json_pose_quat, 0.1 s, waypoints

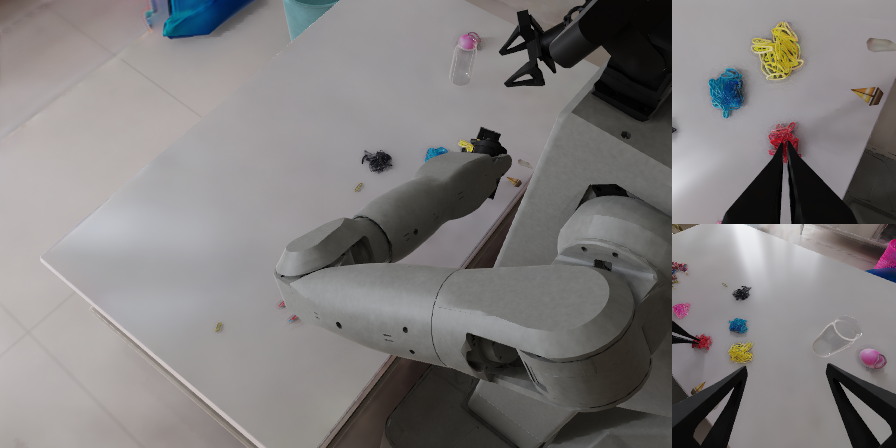R 419 -476 146, 57 48 -67, 64 -77 0, 89. L 339 -241 27, 23 -31 -92, -93 -35 -11, 5. Camera 21 564 1209, 34 -40 -85, -76 -65 0
{"right": {"position": [0.419, -0.476, 0.146], "rotation": [0.140, -0.858, -0.310, -0.384], "gripper": 0.089}, "left": {"position": [0.339, -0.241, 0.027], "rotation": [0.062, 0.802, -0.565, 0.186], "gripper": 0.005}}

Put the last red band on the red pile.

{"right": {"position": [0.419, -0.475, 0.147], "rotation": [0.139, -0.858, -0.309, -0.386]}, "left": {"rotation": [0.062, 0.803, -0.564, 0.183], "gripper": 0.014}}
